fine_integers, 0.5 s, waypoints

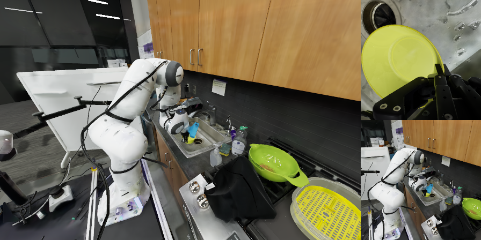R 470 313 90, 23 20 -95, -75 -59 -31, 4. Camera 38 -426 760, 40 78 -47, 88 -48 -4
47035,31291,8955,-25703,12381,-1832,352

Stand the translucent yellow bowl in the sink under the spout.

47939,32289,4893,-25535,12456,-2016,0
